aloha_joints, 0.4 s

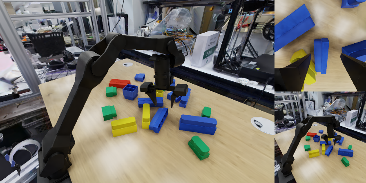R joints 3 128 116 -80 11 -25, 424 -15 68, -3 -20 -98, 47 -87 16, 66. Camera 110 -314 414, 44 71 -55, 84 -55 -4
[0.046, 2.234, 2.017, -1.401, 0.199, -0.441, 0.77]

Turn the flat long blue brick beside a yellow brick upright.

[0.062, 2.286, 2.093, -1.471, 0.181, -0.260, 0.78]
